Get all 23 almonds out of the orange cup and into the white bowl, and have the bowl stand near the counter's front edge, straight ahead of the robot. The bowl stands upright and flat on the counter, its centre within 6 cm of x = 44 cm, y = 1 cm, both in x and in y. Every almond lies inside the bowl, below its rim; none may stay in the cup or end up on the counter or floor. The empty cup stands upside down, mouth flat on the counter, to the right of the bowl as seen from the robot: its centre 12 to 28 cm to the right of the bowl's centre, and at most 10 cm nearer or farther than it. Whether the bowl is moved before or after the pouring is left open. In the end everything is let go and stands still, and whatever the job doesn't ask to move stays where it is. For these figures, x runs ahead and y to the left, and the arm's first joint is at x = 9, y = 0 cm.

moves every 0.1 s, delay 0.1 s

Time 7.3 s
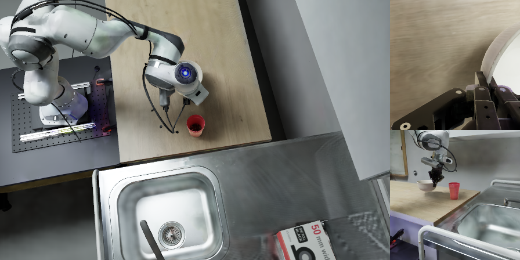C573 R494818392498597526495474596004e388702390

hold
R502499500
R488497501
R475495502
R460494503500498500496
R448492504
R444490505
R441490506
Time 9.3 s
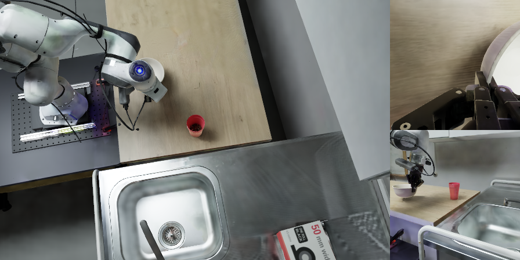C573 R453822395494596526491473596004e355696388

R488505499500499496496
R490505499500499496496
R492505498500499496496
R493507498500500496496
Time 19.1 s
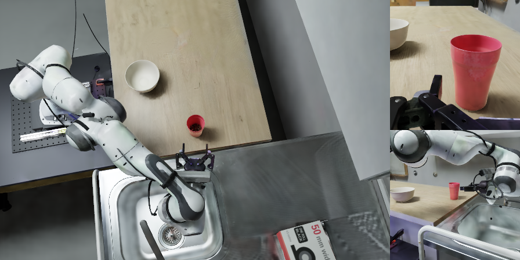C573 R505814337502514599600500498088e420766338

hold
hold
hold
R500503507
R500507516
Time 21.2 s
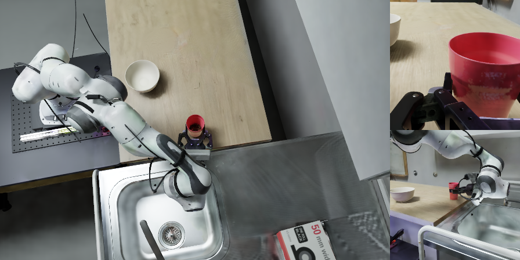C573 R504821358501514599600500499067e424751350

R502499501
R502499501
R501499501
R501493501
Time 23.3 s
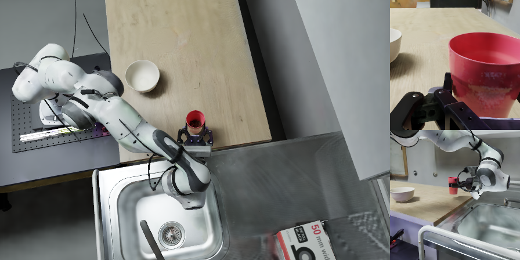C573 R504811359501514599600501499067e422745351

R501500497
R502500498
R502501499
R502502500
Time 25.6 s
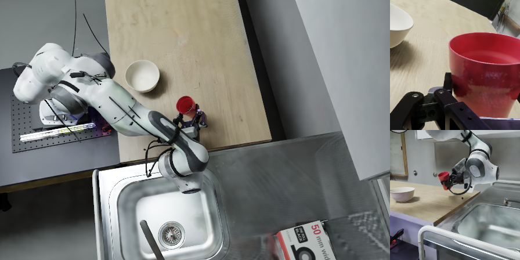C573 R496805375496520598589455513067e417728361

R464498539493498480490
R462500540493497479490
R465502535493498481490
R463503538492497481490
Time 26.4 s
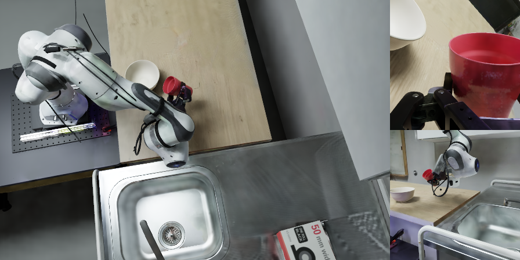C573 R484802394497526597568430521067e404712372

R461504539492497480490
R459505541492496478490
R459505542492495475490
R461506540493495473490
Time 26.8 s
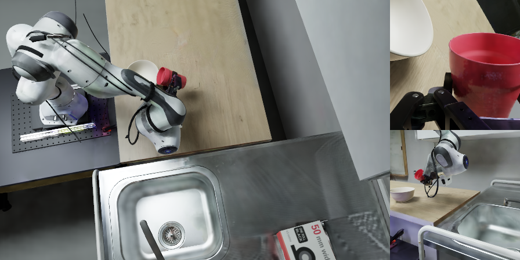C573 R477802404497530595552419527067e395706377

R464505537494495472490
R469505529495495473490
R474506521495495474490
R479506515495495475490
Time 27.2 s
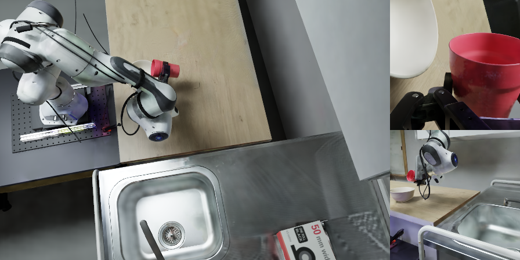C573 R470802414498533594530410532067e387702382

R482506511496494476490
R484506509496494476490
R485505508496494477490
R485505508496494477490
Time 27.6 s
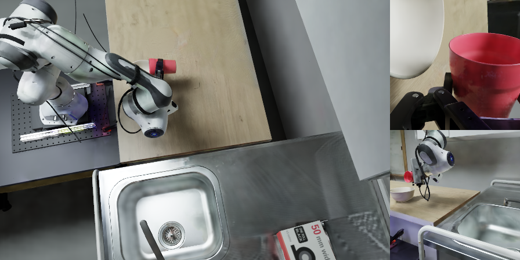C573 R467803416498534594505406534067e384700383

R484505508497494478490
R484505508497495478490
R483505508497495478490
R483506508496495477490
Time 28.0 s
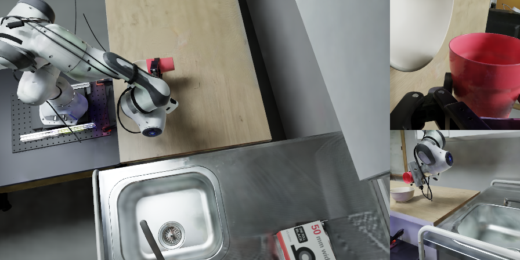C573 R465802417498533594485407533067e382700383

R482506508496494477490
R482506508496494477490
R482506508496494477490
R482506507496494477490
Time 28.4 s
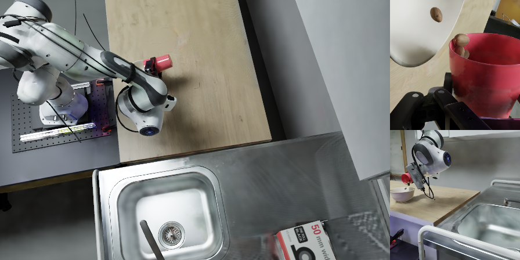C573 R463802418499533594468411531067e380699384

R482506507496494478490
R481506506496494478490
R481507506496494477490
R481507505496494477490
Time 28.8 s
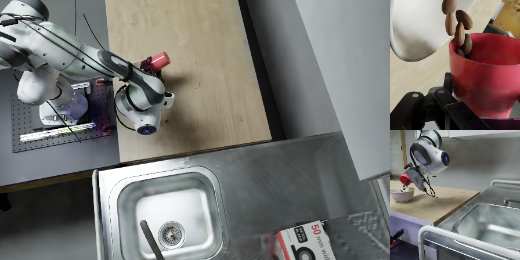C573 R461802419498534594450418528067e378699384

R480507505496494477490
R480507504496494476490
R479507503496494476490
R482507503496496481490
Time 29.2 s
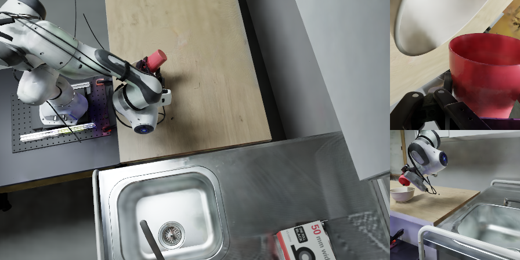C573 R458802419499534594433430524067e376698385

R482506502496496482490
R482506502496496482490
R482506502496496481490
R482507502496495481490
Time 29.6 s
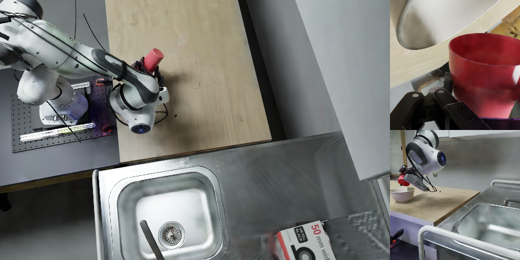C573 R456802419499534594422441520067e374698385

R484507502496497486490
R486507502496498490490
R487508502496499493490
R488508502496500494490
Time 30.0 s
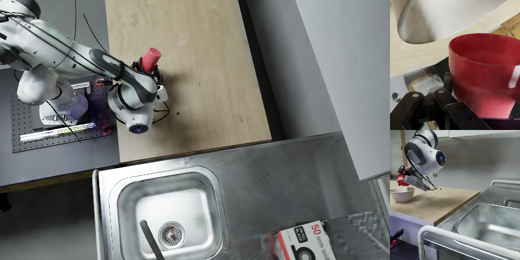C573 R455802419500534594416449518067e373697386

R488508502496500495490
R488508502496500495490
R489506502497500496490
R491503502498500498490
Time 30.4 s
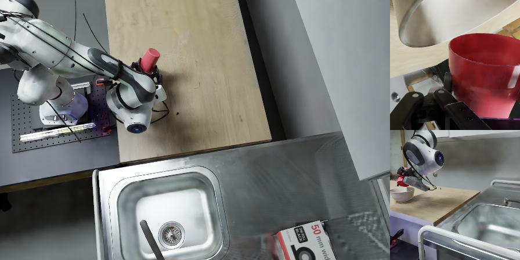C573 R454803420501535594414452519067e371697386

R494501501
R498501500
hold
R501501499
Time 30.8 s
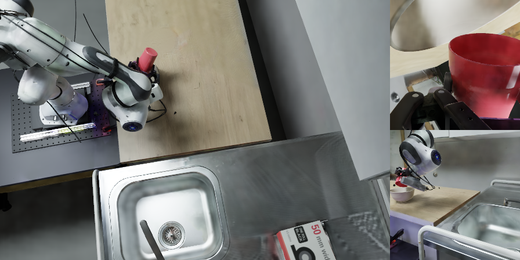C573 R452804420502537593414454520067e368697387

R501502499
R501502499
R501502499
R501502499
R501501499
R502501499
R502501499
R502500499
R502499499
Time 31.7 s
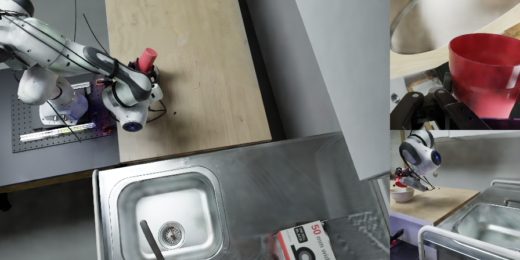C573 R451804420501537593414453520067e368697387

R502499499
R501498500
hold
hold
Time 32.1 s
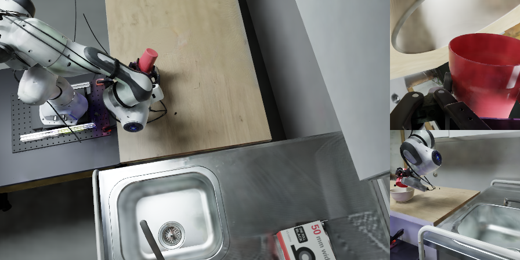C573 R452804420501537593414453520067e369697386

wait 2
R501496491500498496490
R502494482500497493490
R504493468500495488490
R506492458501494485490
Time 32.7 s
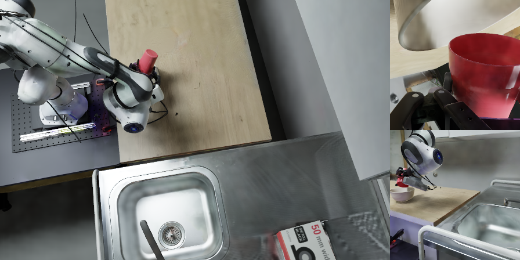C573 R453804417501538592412457519067e369697386

R505494467502496488490
R506498464502495488490
R505502463502494487490
R505503466502494488490
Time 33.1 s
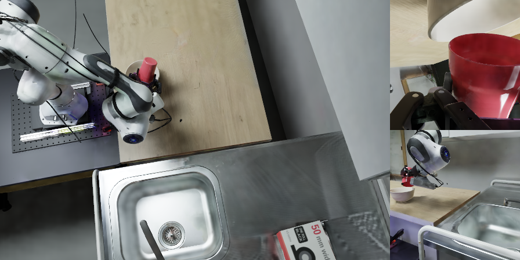C573 R454802406502539592406469515067e372698383

R506506462502494487490
R506510459502494486490
R506509465502494487490
R506515464502494487490
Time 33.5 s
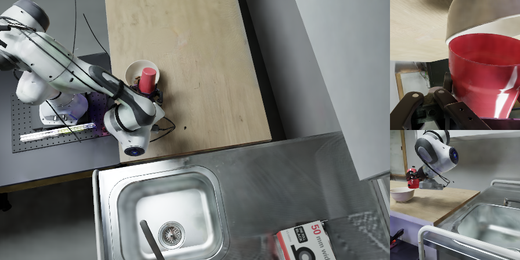C573 R456805394502539592402482510067e379700379

R506520464502494486490
R505518471502494489490
R505522473503495490490
R504524476503495491490
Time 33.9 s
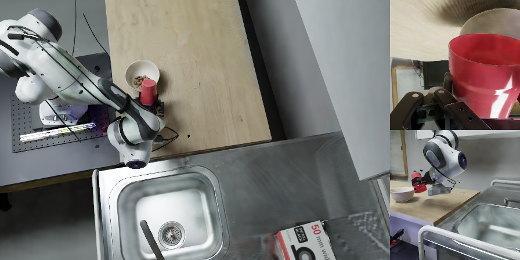C573 R457810386502539592400492506067e386702376

R503521481503496492490
R502520485503497495490
R502517488503498496490
R502514490502499497490
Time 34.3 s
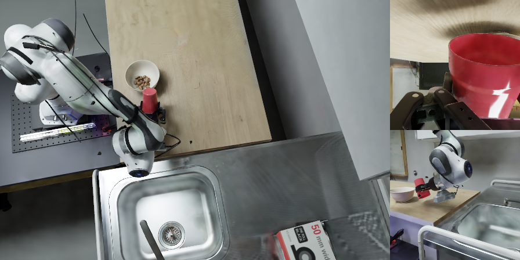C573 R458818380501539592400497503067e393706372

R501509493502499497490
R501507494502499497490
R501506495502500497490
R500506496502500498490
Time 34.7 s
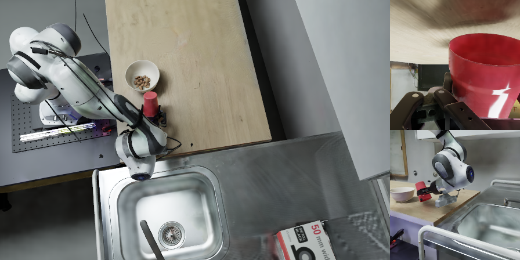C573 R458822378501539592400498501067e397709370

R500505497
R501506497e501505489
R501507497502500498490e501505488
R501506496502500497490
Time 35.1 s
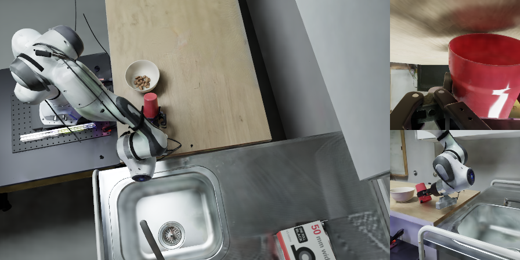C573 R458824378500538593400498501067e398710369

R501505496
R501505497
R501505498
R501505498
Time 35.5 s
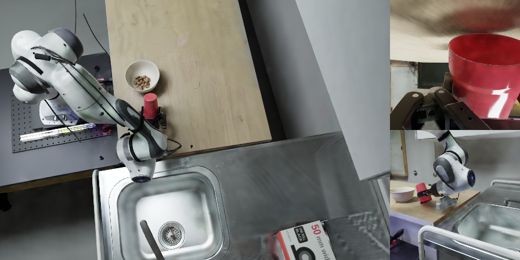C573 R458824378501537593400498501067e398710367

R501505498
R501505498
R501505498
R501505498
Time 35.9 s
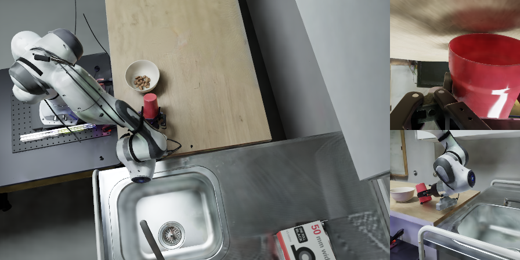C573 R458824378501536593400500501067e398710367

R501505498
R501505499
R501505499
R501505499
R501505499
R501509496498500500490
R501512494
R500516490496500500490
R500520487495501501490
R500520487494501501490
R499522485493501501490
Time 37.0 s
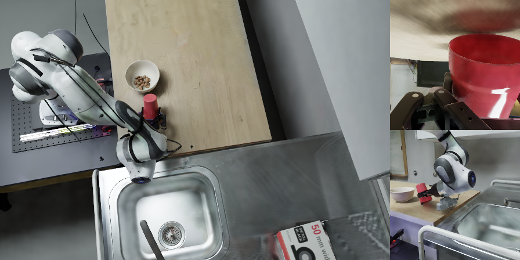C573 R458824377501536593400501501067e398710366

R499524483491500501490
R499525483490500501490e499502494
R499525482489501501490e498501495
R498526481488501501490
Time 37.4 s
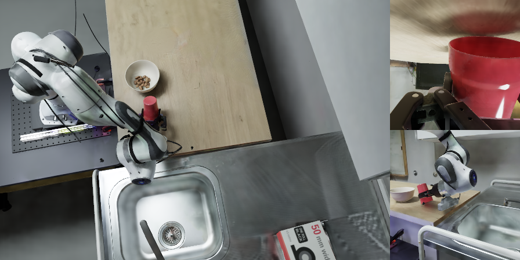C573 R458825375500538592400501500067e398710366

R498524484489502502490
R498522487490502502490
R498520489492501502490
R498517492493501502490
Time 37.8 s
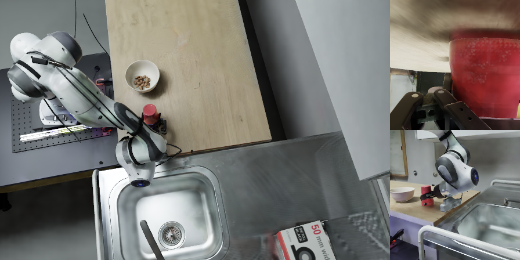C573 R458827371501543590400502501068e397710365

R498514495495501502490
R498514495495501502490
R498514495495501502490
R498514495495501502490
R498514495495501502490
R498514495495501502490
R498514495495501502490
R498514495495501502490
R498514495495501502490
R498514495495501502490
R498514495495501502490
R498514495495501502490
R499505497495501502521
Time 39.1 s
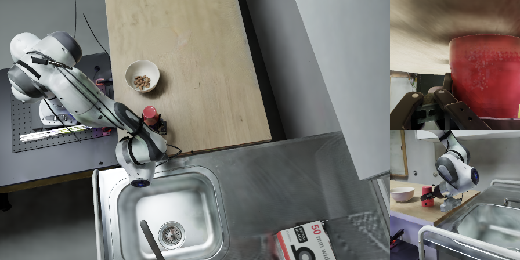C573 R458828371501544590400502501067e397710365

R500497500495501502521
R500496500495501502521
R500493502497501502514
R499484497498502502500
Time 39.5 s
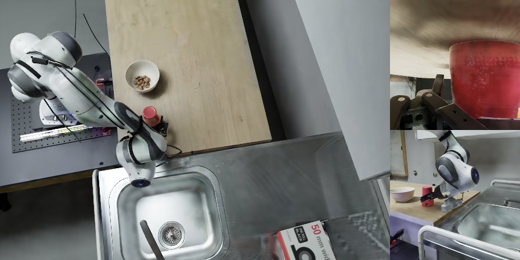C573 R458829370501546589400502500086e397710365

R499477491498502502500
R499466484498502502500
R498456480
R497445478
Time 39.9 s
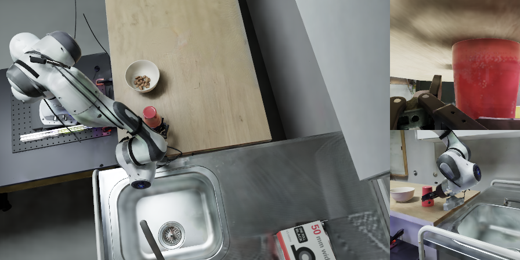C573 R459827366501548588400502500088e396710365

R496438478
R495437482
R495439485
R495445490
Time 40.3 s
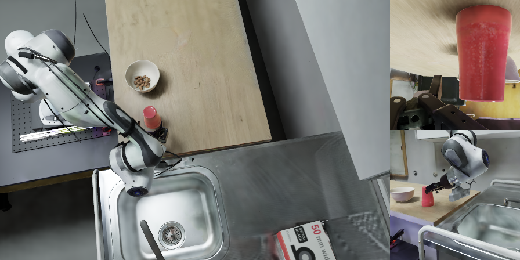C573 R459812357502549587400502501088e391707365

R495451493
R495464499502501502500
R495475503502501502500
R495482505502501503500
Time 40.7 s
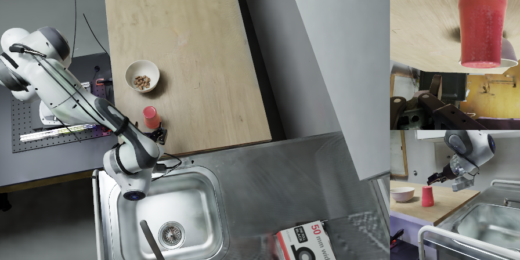C573 R459804354502549587400502501088e388706366

R494485506502501503500
R495486506502500503500
R495486506
R496487505
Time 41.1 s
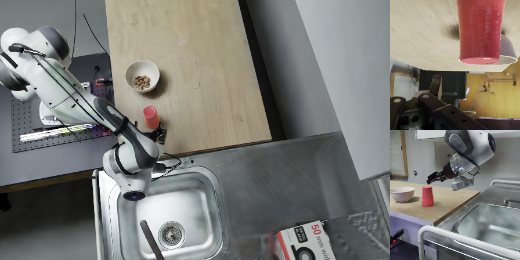C573 R459802355501548588400501501088e388706366

R497490503
R498494503
R499498502
R500501503
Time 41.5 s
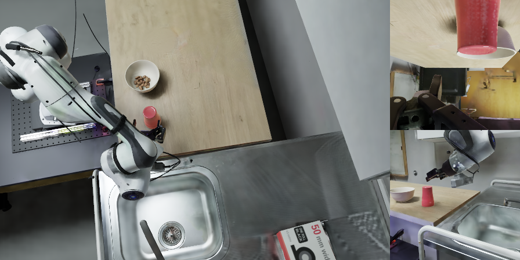C573 R458799355501548588400500501088e387705367

R500503503
R500504502
R499504501
R499503500
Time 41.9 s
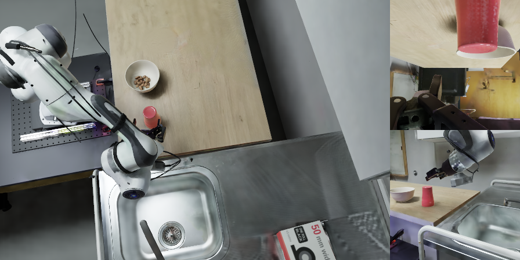C573 R458799356500548588400499501088e387705368

R500503500
R501502499
R501502499
R502501499
